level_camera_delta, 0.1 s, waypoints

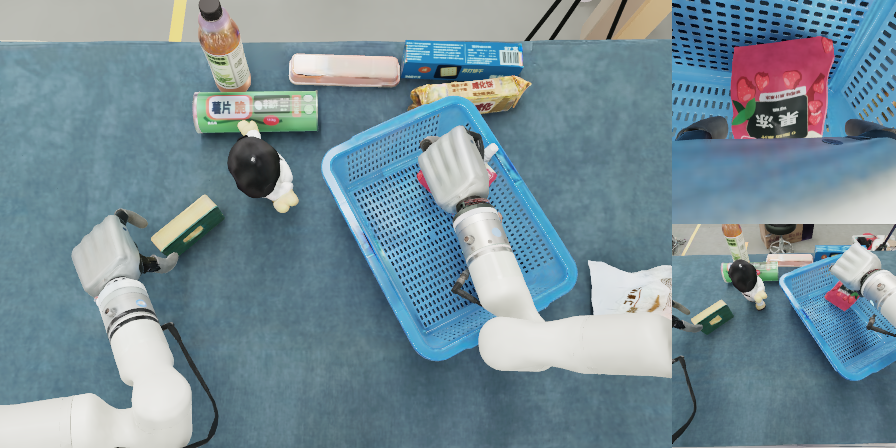R 208 751 302, 35 88 31, -61 -3 79, 94, tips -16 75 137, -26 159 141, -30 80 95, -44 83 74, -59 83 63. L -255 769 188, 41 82 40, -69 -1 72, 61, tips -1 87 129, 13 142 148, 25 82 91, 38 85 75, 54 87 61. Camera 841, 2 96 27, 100 -2 0

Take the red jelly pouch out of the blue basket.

R505515503502498500507t500500500i500500500 L506518502499502500499
